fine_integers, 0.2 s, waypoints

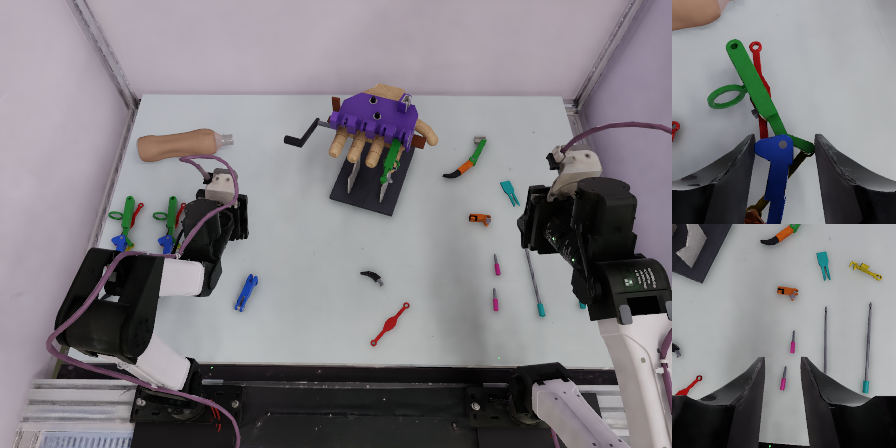R 242 -283 268, 83 7 -55, 9 -100 0, 27. L 388 263 64, 93 -7 -36, -10 -99 -6, 47. Camera -174 18 958, 51 2 -86, 2 -100 -1
24208,-28291,26810,-27259,-1179,-14737,2740,38817,26282,6401,25779,-1847,17739,4655

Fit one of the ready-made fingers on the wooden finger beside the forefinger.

24181,-28292,26792,-27205,-1043,-14750,2818,37786,24294,8278,24680,-822,17473,225
